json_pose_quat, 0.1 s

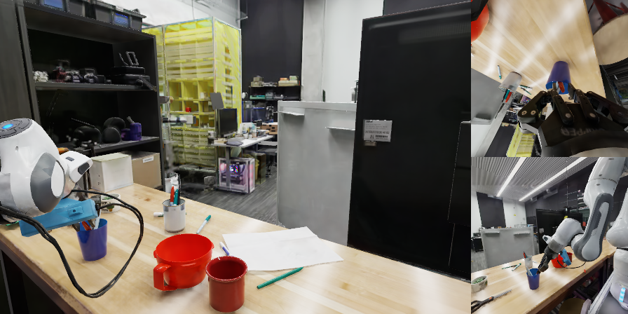R 340 328 115, 49 31 -81, -72 66 -18, 31. Camera -38 -386 442, 82 53 -21, 54 -84 -1
{"arm": {"position": [0.340, 0.328, 0.115], "rotation": [0.304, -0.408, 0.860, 0.037], "gripper": 0.031}}

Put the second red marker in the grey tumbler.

{"arm": {"position": [0.340, 0.327, 0.115], "rotation": [0.303, -0.408, 0.860, 0.038], "gripper": 0.030}}
